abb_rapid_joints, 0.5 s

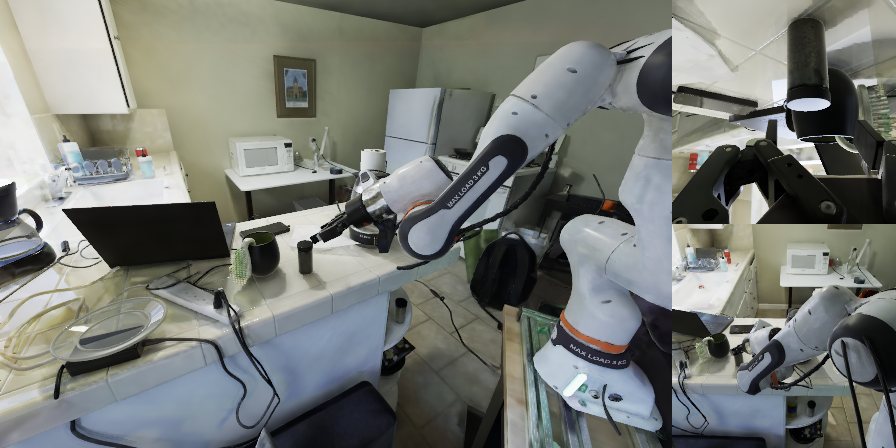R joints 38 4 -23 -144 10 201 -5, 628 143 447, 79 15 -59, -19 98 0, 64. Camera 269 674 771, 46 -79 -42, -86 -51 1
MoveAbsJ [38.3,3.5,-22.7,-144.0,9.8,200.7,-5.2], vmax, fine, tool0;
g_MoveTo 64.0;

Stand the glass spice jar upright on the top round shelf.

MoveAbsJ [38.1,4.5,-22.8,-143.5,9.1,201.3,-4.4], vmax, fine, tool0;
g_MoveTo 63.6;
